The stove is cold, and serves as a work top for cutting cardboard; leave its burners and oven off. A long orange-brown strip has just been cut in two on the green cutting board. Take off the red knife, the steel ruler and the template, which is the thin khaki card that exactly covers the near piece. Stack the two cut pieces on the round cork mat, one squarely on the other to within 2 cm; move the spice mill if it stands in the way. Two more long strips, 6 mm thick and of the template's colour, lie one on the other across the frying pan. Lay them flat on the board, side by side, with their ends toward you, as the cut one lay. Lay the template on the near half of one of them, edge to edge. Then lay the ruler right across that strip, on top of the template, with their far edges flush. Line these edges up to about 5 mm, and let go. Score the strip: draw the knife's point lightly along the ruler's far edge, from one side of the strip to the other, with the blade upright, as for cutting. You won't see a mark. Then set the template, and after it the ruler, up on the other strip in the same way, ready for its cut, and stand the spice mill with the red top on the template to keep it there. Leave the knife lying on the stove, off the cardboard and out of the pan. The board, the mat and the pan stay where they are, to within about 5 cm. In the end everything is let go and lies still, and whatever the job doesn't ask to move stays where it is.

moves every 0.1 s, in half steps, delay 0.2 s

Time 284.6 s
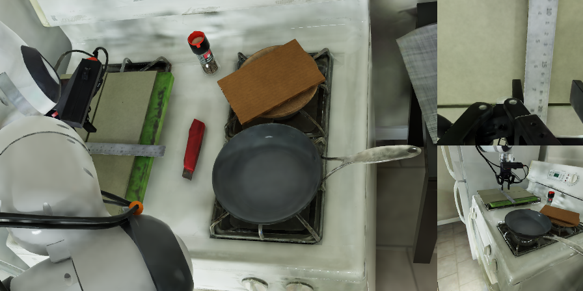C557 R365703379500600500481500402046e425619276

hold
hold
hold
hold
hold
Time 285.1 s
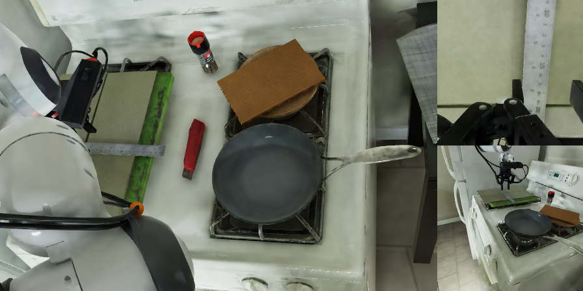C557 R365702379500600501481501402046e425619275

Re474492487
Re449488475
hold
R492492497
R492492497
R498496499
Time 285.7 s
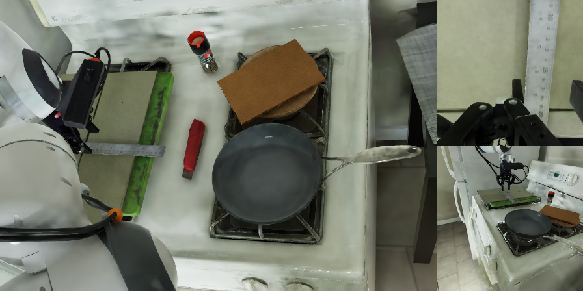C557 R365703379501600501481501402046e421618274

R504502501
R504504501
hold
R496502499
R494500498
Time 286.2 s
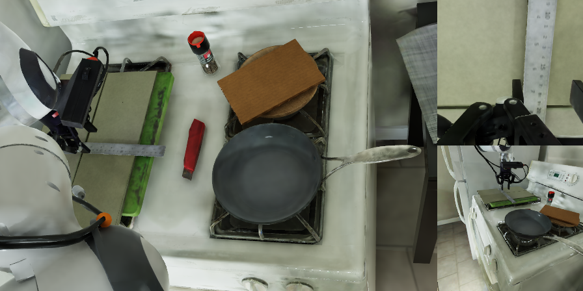C557 R366702379500600500481501402046e420617272

R496500499
hold
hold
hold
hold
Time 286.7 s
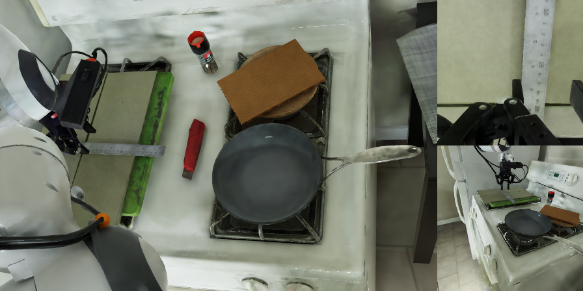C557 R365702379500600501481501402046e419617272

R500506503
R500514503
R502526504
R502534504
R501536506
R499536507
R499532507
R498530509
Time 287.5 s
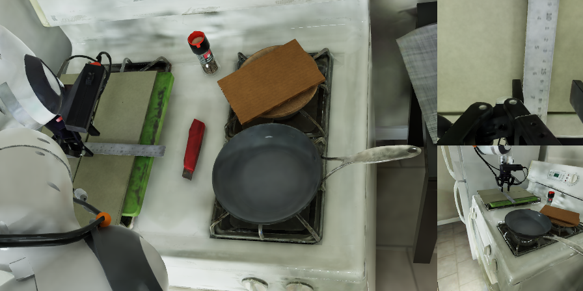C557 R366707379500600501481501402046e419617273

R498524509
R498522509
R499522507
R499520507
R498518506
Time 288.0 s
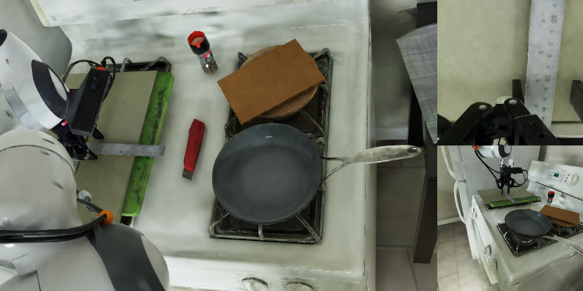C557 R366710379500600501481500402046e419618274

R498514506
R497512508
R497510508
R498508509
R498508509
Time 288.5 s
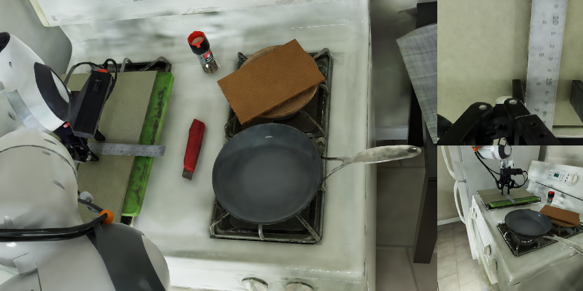C557 R366711379500600500481500402046e419618274

R498508509
R498508509
R498508509
R498508509
R498508506
R499508504
R500508503
R500508500
R500508500
R500508500
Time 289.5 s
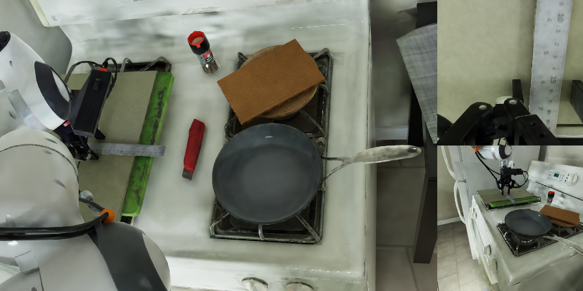C557 R366711380500600501481501402046e419619274

R501508498
R501508498
R501508498
R501508498
R500508497
R500508497500500500460
R500508497500500500460
R502508497500500500460
R505510497498500499467
R505512497498500499474
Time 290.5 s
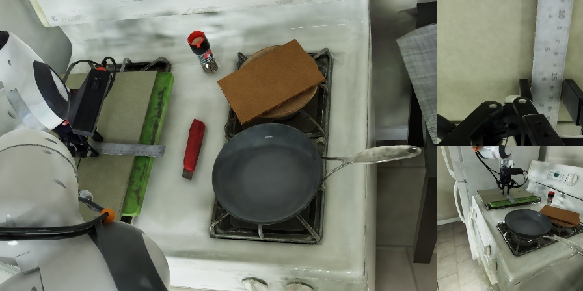C557 R365711380499600501481501402026e419619274

R505512497498500499474
R505512497498500499474
R505512497
R505512497
R505512497
R505512497
R505512497
R505512497
R505512497
R505512497
R505512497
R505512497
R505512497
R505512497
R505512497
R505512497
R505512497
R505512497
R505512497
R505508497
R505504497
R504494498
R502482497
R502476504
R503468510
R504466524
R507466533498498499490
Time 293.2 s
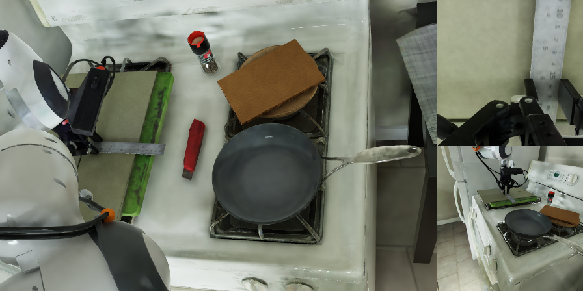C557 R365711381499600502481502402026e419620275

R506468528
R506474528
R507476526498496499490
R507476523
R506480518
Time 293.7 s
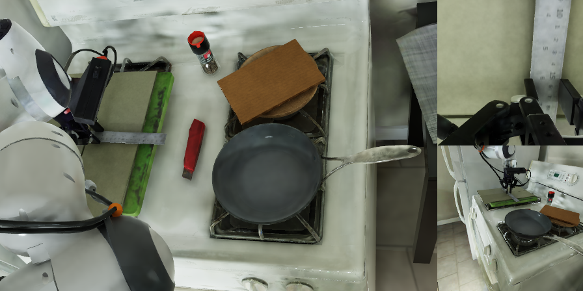C557 R365710388499600503481503402026e418624279

R505484509
R505482504497496498490
R504486498497496498490
R504492495
R504494495
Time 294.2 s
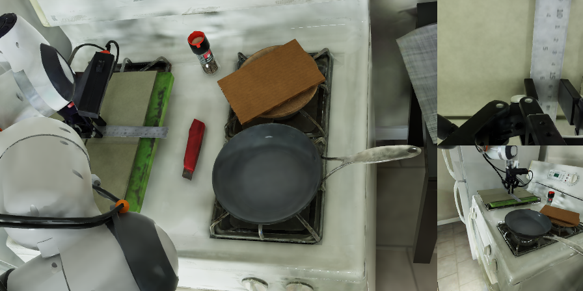C557 R366711391499600503481503402026e418628281

R503496492
R503500492
R503500492
R503500492
R503500492
R503500492
R503500492497496498515
R503500492497498498515
R505500494497498498514
R502498494498500499508
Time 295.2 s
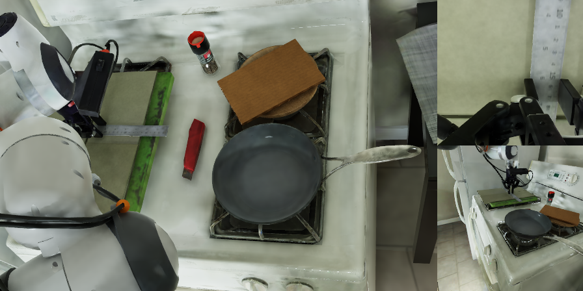C557 R366711391499600503483502402033e418628281

R501496493
R501496493
R501496493
R501496493
R501496493
R501496493
R501496493
R499496494
R501496496
R501496496
R500496497
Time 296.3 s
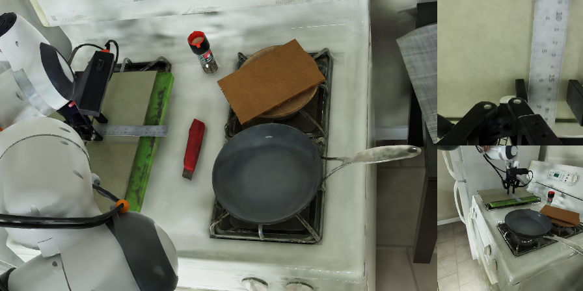C557 R366711391500600502483502401041e417628282

R500496497
R500496497
R500496497
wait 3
R498496503
R499496504
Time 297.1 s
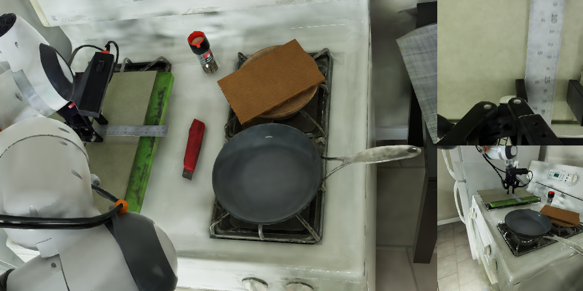C557 R366711390500600501483501401041e417628281

R499496504
R499492504
R499486504
R498470503
R498454503
R499438494
R498426486503500500500
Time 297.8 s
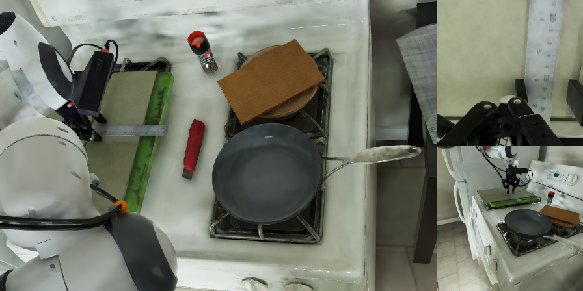C557 R366708390499600502483502401041e418625279

R498434460510500497500
R499448433515500497500
R500470432514500496500
R503484418517500495507
R507492411522500495507
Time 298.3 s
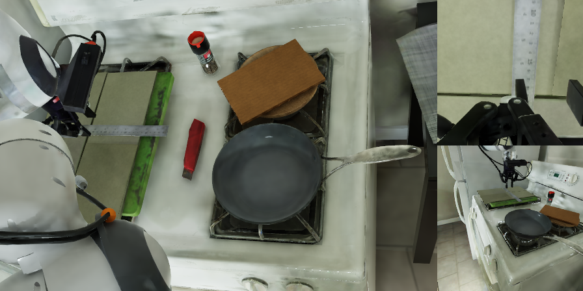C557 R365698383500600507483507402042e419616271

R507498404526500493505
R509498395527500491500
R508494389529500492500
R508492389529500492500
R507490391530500491507
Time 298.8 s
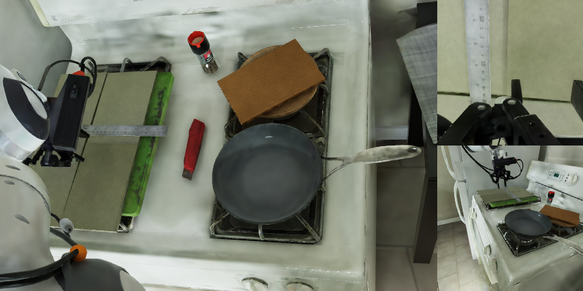C557 R365698367502598520481520404048e423604254

R506490393530498491507
R502490394531498494506
R501490396531496494500
R499490398531496494500
R498490399531496494500
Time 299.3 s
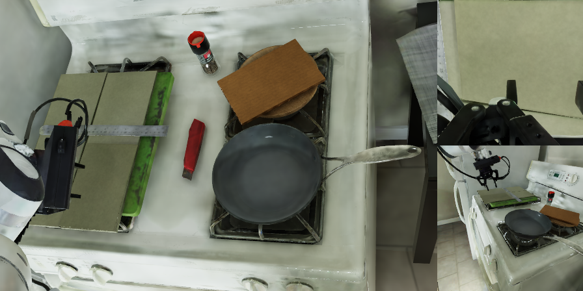C557 R366697348507594534481535408055e427596234

R499498405535496494500
R500506416536496493500
R500506439531496494500
R499518472527494495500
R500522500527492495500
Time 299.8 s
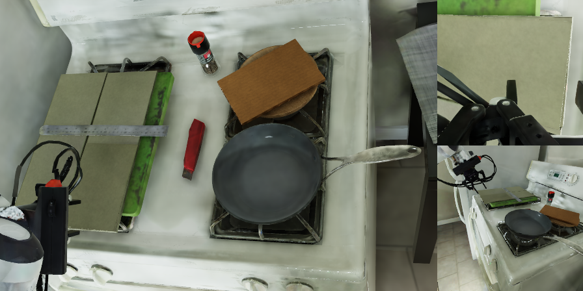C557 R367699332511587549482550415055e430593221

R499528517524492496500
R494528521520492498500
R485524519514492498500
R480520520511492499500
R477518520510492500500
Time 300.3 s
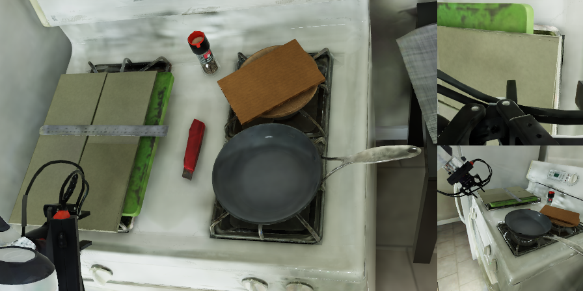C557 R371703331513579560484561422055e430593217

R475518521508492499500
R475518521507492501500
R474518523507492501500
R474512520507492501500
R472508519504492501500
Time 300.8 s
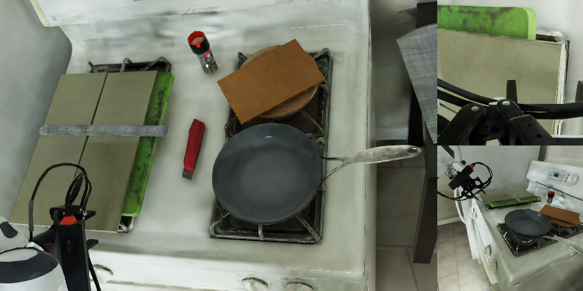C557 R372706333514576563485565425055e429593220

R469502516503492502500
R469500516503492502500
R469498516503492502500
R469498516503492500500
R473500515
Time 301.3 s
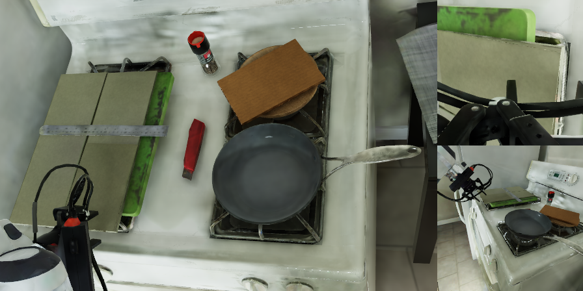C557 R371707334513575564486566426055e428594222

R481502511
R491502508
R498502503
hold
hold
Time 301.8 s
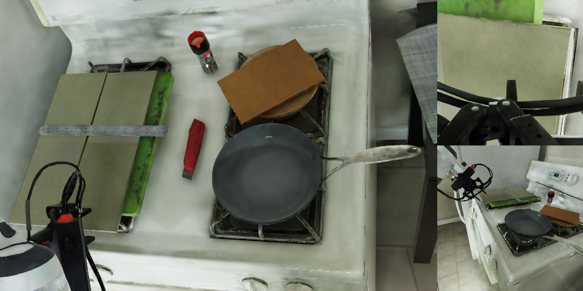C557 R368707336511575565488566426055e427594224

R502496497
R502496497
R502496497
R502496497
R502496497
R502496497
R502496497
R502498497
R502500497
R502500497
R504502495
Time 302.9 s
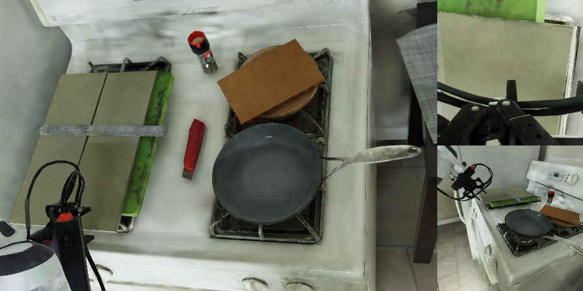C557 R368707336511575565488566426055e427594224

R502502497
R502502497
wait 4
R500502503
R501506506
R503514512
R505522519
R506526525
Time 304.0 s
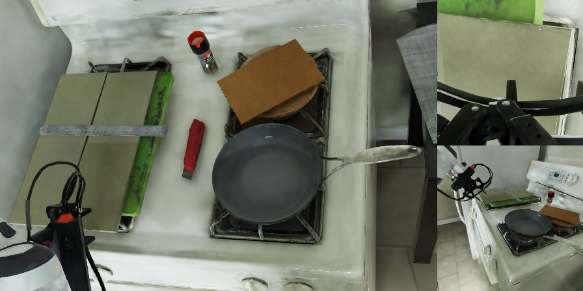C557 R369707335511575565488566426055e427594224

R506530528
R504528531
R499522530
R498520532
R498520532
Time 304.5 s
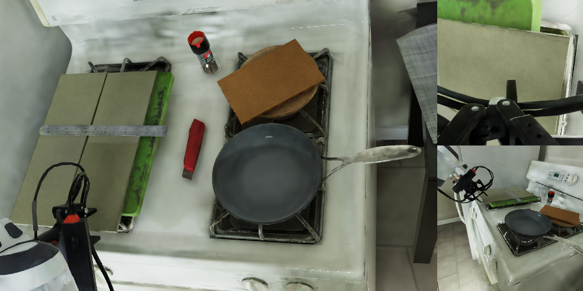C557 R370711337512575565488566426055e427594227

R499518530
R498518529
R499516527
R497514526
R497510523
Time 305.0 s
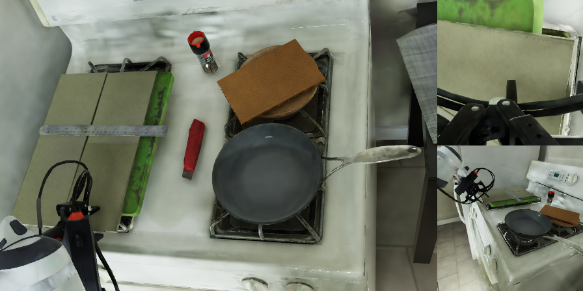C557 R370712338512575565488566426055e426595230

R498508522
R497508520
R498508519
R499508517
R499508512
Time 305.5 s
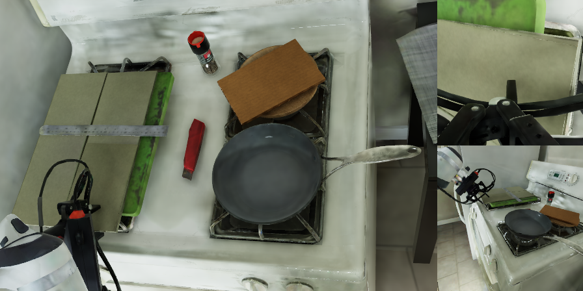C557 R370713340512575565488566426055e426595231

R497504508
R496500502
hold
R500496497
R501498496
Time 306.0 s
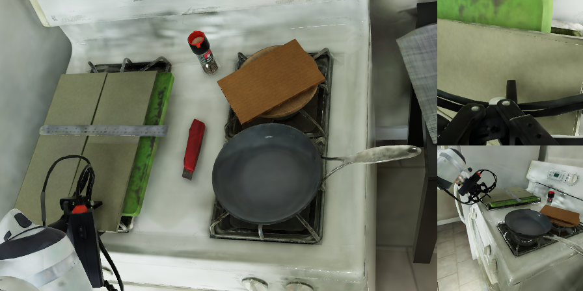C557 R370714342512575565488566426055e426595234

R501498496
R501498496
R501498496
R501498496
R501498496
R501498496
R502498497502500501460
R502498497502500501460
R502498497500502500460
R503496500500502500460
R502496501500502500463
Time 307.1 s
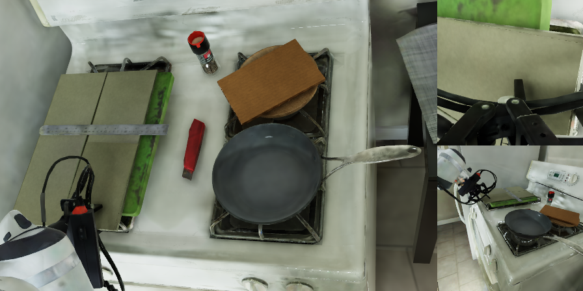C557 R370714341511575565487566426037e426595233

R501504498498502499465
R502510497497502500466
R502512497497502500466
R502512497497502500466
R502512497
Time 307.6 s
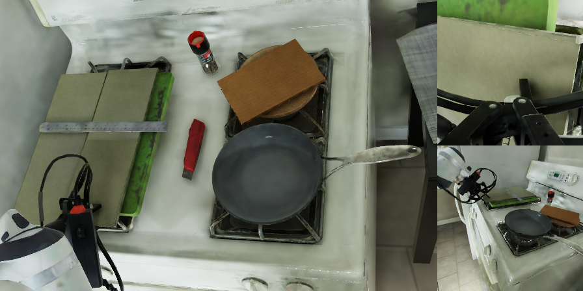C557 R370713341511574566487567427035e426595233

R502512497
R502510497
R502510497
R501510498
R501508498
R500508497
R500506497
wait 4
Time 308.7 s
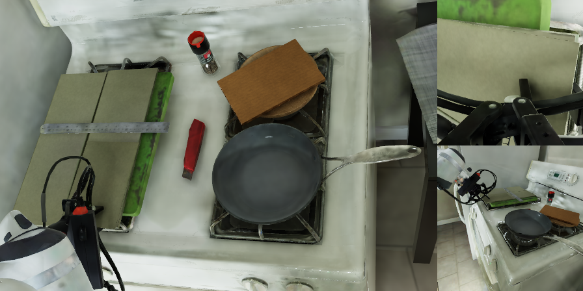C557 R370714341511575565487566426035e426595233

R499496502
R499496502
R499496502
R499496502
R499496502
R497494500506498499490
R498494499510498497490
R500492497522498495490
R501490496535498492490
R499490494546498490490
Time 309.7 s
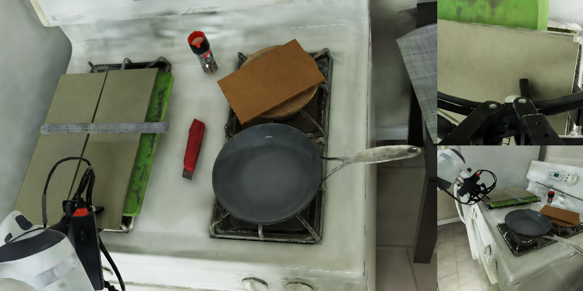C557 R370714341511573567486568428033e426595233

R501488493551500490470
R501490496554500489473
R498490499556498488476
R494490501554496489479
R492490504553496491481
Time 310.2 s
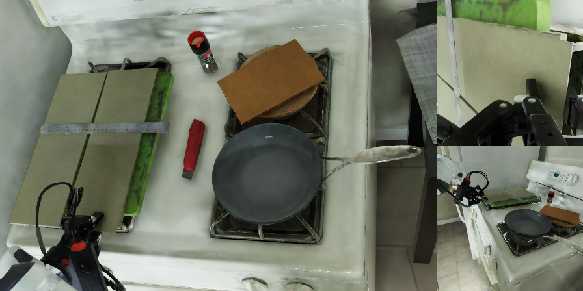C557 R371713339517546587492589455019e423596235

R489490504545496492483
R487490507535496494485
R487492507521496496486
R485492509512494497487
R485492509508494499487
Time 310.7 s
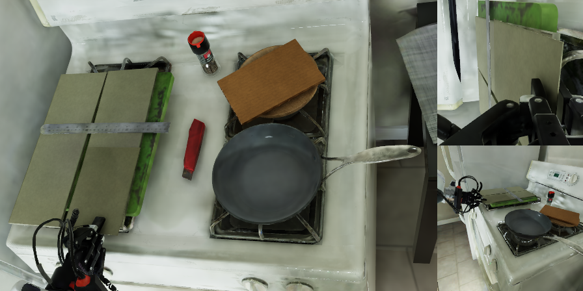C557 R372713338519525595495597475013e419598240

R485492509506494499490
R485492509506494499490
R487492507504496498490
R489492507
R491492505
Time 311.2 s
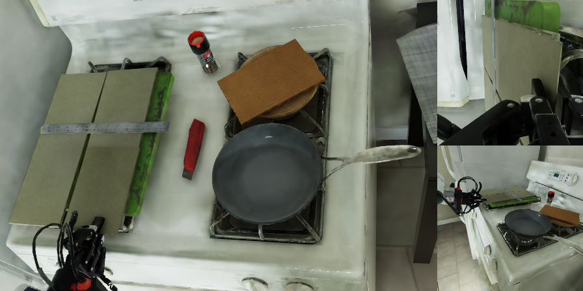C557 R371713339518523596496597477013e418599241

R491492505
R493492505
R498494503
R500494503
R503496502
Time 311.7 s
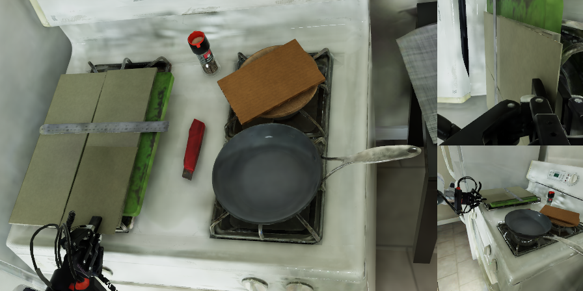C557 R370713339517522596496597478013e418599242

R503496502
R503496502
R503498502
R504498501
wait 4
R503500500500500500514
R503500500500500500514
R501500498500500500514
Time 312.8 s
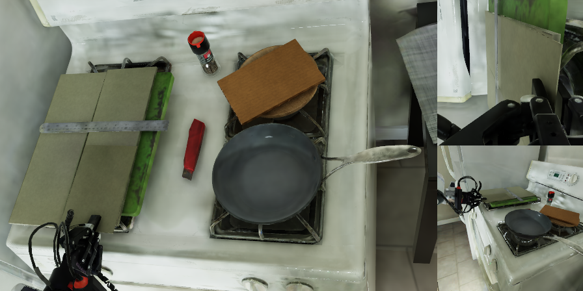C557 R370712339517522596497598478012e418599242

R500500497499500502506
hold
hold
hold
hold
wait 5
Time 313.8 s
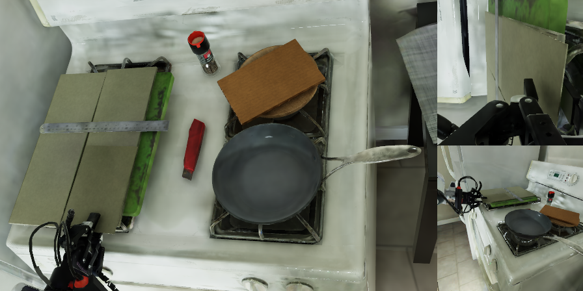C557 R370712340517522596497597478026e418599242

hold
hold
hold
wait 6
R500500497
R501500493
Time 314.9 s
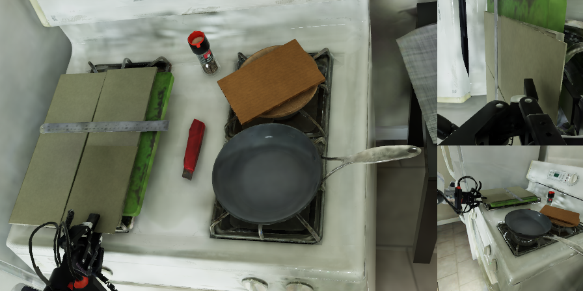C557 R370712339517523596496597478026e418599241

R500500484
R496498476
R495496471506500499500
R495494471507498498500
R497494478510500497500
R500490484518500496492
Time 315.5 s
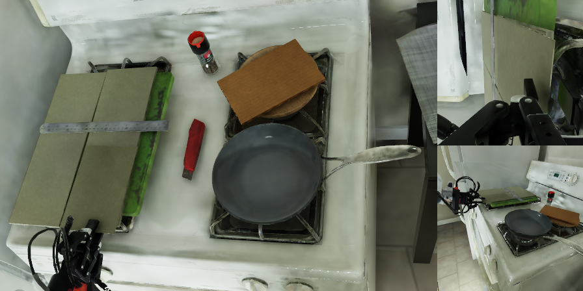C557 R369713335517523596496597477026e418599240

R500488490527498495492
R498492493527498495491
R492500497525496494500
R489504501517496495500
R488506506512496497500
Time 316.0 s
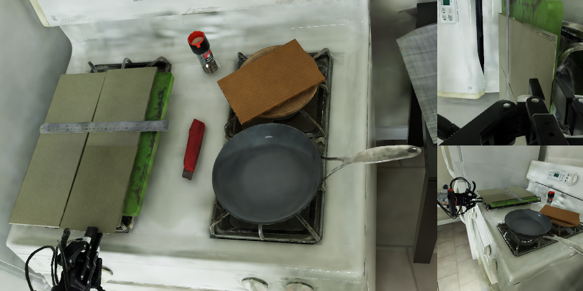C557 R371710332517511598498599489015e416600241

R488504509508496499500
R487502510506496499500
R487502513506496499500
R488502516506496499500
R492504517
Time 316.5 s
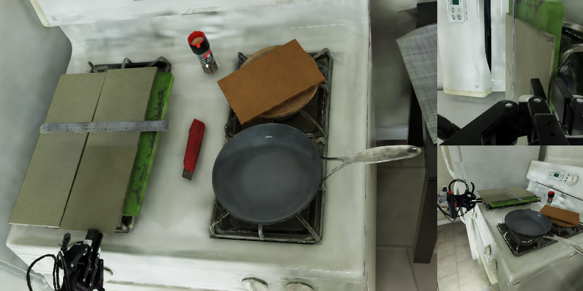C557 R370710332516508598499600492015e414601243

R495504519
R497504520
R497504520
R498506519
R496506518
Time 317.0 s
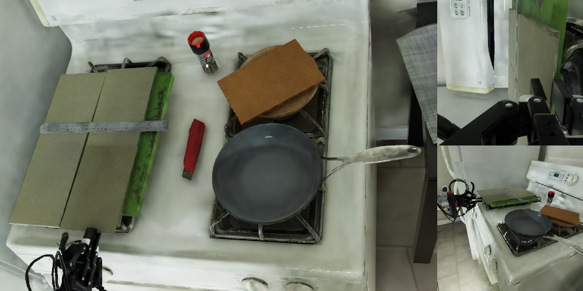C557 R370710333515507599499600493015e414601244

R498506516
R498506516
R499506514
R498506509
R499504504
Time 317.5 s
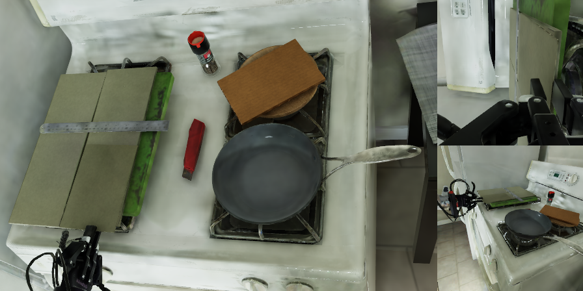C557 R369710334515507599499600493015e414601245

hold
hold
R500496497
R500496497
R500496497
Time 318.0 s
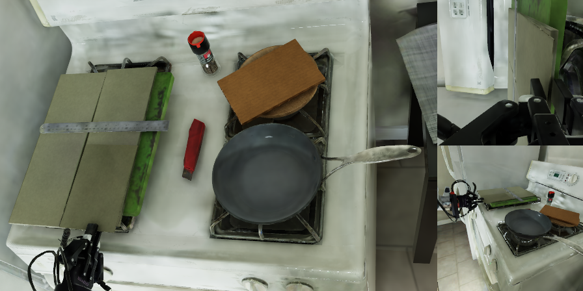C557 R369711335516507599499600493015e414602247

R500496497
R500496497
R500496497
R500496497
R500496497500500500485
R500496497500500500485
R500496497500500500488
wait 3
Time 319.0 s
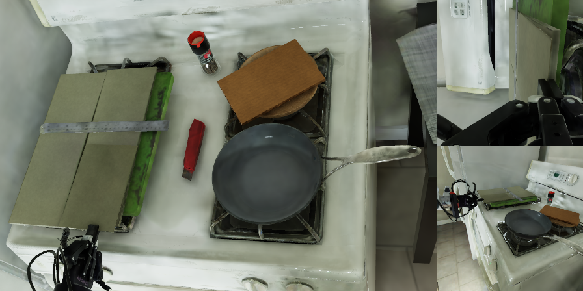C557 R369711335516506599499600494002e414602246

R501502496
R502502497
R502502497
R501502498
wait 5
R501498498
R501492498501500498498
R500478500504500498498
R500466500507500498498
R483458502507500498498
R470456502508502496498
R442466505508502496498
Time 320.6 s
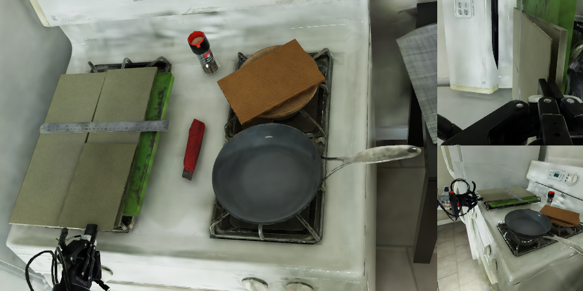C557 R369708335515505599499600495002e414601245

R420474511505502497498
R432486512505504497498
R426498516504506495498
R421506519501506496498
R428510520501506496498
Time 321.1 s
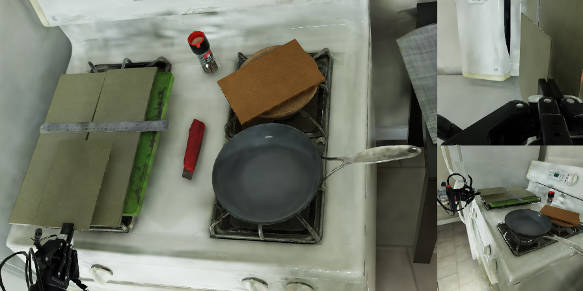C557 R358702334514502599498600498002e412602244

R428510520501508496499
R435510520501508496499
R438510520501508496498
R447508519501506496498
R456510517501506496498
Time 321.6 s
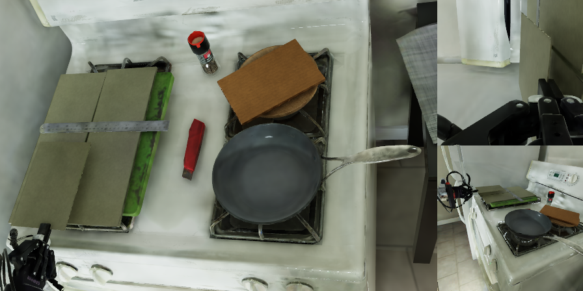C557 R344703336514503599498600497002e407606250

R465512516501506496498
R472512513501504496499
R476512514
R477510513501504496499
R480506512
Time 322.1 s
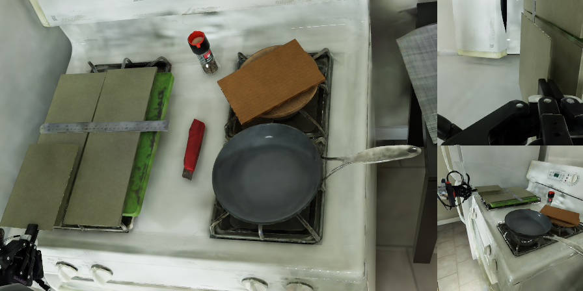C557 R339704336514504599498600496002e404609252

R483510512500502497499
R486512512498500496498
R490512513
R490510513
R492508514
